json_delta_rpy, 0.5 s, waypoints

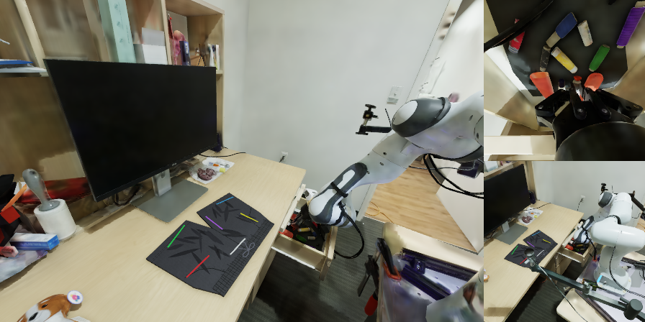R 444 -357 -178, 45 3 -89, -5 100 1, 17. Camera 277 390 526, 49 -75 -45, -82 -57 6

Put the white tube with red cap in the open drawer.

{"arm": {"position": {"x": -1.3, "y": 3.1, "z": -3.6}, "rotation": {"roll": -0.4, "pitch": 0.3, "yaw": 1.1}, "grip": 0.00}}
